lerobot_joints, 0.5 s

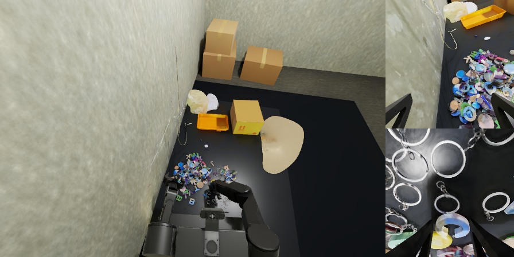R joints -47 6 109 -38 86 17 -32, 453 -86 16, 16 5 -99, -35 94 -1, 47. L joints -5 -11 -6 104 -6 -1 -32, 434 222 281, 92 0 -40, -13 -95 -29, 99. Camera -53 69 1472, 62 3 -79, 5 -100 0
{"right_j1.pos": -47.2, "right_j2.pos": 6.0, "right_j3.pos": 108.6, "right_j4.pos": -37.6, "right_j5.pos": 86.3, "right_j6.pos": 17.3, "right_j7.pos": -31.6, "right_grip.pos": 47, "left_j1.pos": -5.0, "left_j2.pos": -11.3, "left_j3.pos": -6.1, "left_j4.pos": 104.4, "left_j5.pos": -5.8, "left_j6.pos": -1.2, "left_j7.pos": -32.4, "left_grip.pos": 99}

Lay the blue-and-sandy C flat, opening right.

{"right_j1.pos": -47.5, "right_j2.pos": 5.7, "right_j3.pos": 108.5, "right_j4.pos": -38.0, "right_j5.pos": 86.3, "right_j6.pos": 17.7, "right_j7.pos": -31.5, "right_grip.pos": 36, "left_j1.pos": -5.0, "left_j2.pos": -11.3, "left_j3.pos": -6.1, "left_j4.pos": 104.4, "left_j5.pos": -5.8, "left_j6.pos": -1.2, "left_j7.pos": -32.4, "left_grip.pos": 99}
